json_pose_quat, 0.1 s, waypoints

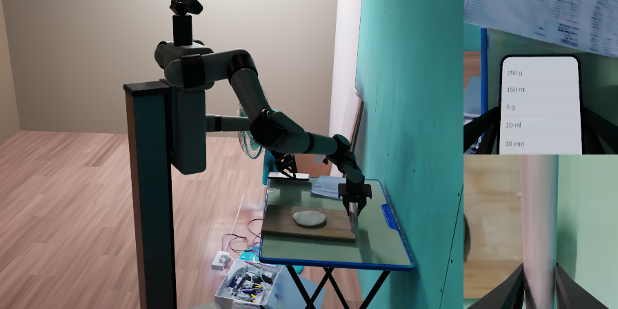R 461 -365 71, 12 12 -98, 82 -57 3, 26. L 512 75 32, 42 -42 -80, -58 -81 11, 76. Base. Camera -560 -1592 835, 40 85 -34, 90 -43 0
{"right": {"position": [0.461, -0.365, 0.071], "rotation": [0.025, -0.883, -0.461, -0.084], "gripper": 0.026}, "left": {"position": [0.512, 0.075, 0.032], "rotation": [0.145, 0.909, -0.277, 0.277], "gripper": 0.076}, "base": [0.000, 0.000, 0.000]}

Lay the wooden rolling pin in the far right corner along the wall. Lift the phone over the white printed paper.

{"right": {"position": [0.464, -0.373, 0.072], "rotation": [0.030, -0.887, -0.453, -0.086], "gripper": 0.015}, "left": {"position": [0.510, 0.076, 0.034], "rotation": [0.162, 0.910, -0.266, 0.272], "gripper": 0.066}}
